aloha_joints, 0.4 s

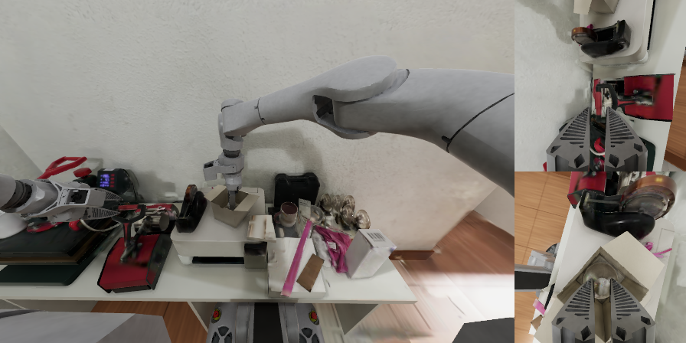R joints 34 9 -115 -64 52 -45 57, 355 145 233, 0 10 -99, 97 26 3, 37. L joints 142 55 -74 -129 10 9 -56, 267 527 313, 64 5 -77, -77 -5 -64, 36. Base. Camera -116 25 703, 84 2 -54, 1 -100 -1
[2.478, 0.953, -1.294, -2.255, 0.174, 0.159, -0.980, 0.30, 0.594, 0.149, -2.000, -1.121, 0.907, -0.793, 1.002, 0.31, 0.000, 0.000, 0.000]

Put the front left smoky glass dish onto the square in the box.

[2.478, 0.953, -1.294, -2.255, 0.174, 0.159, -0.980, 0.31, 0.581, 0.151, -2.000, -1.115, 0.903, -0.793, 0.997, 0.27, 0.000, 0.000, 0.000]
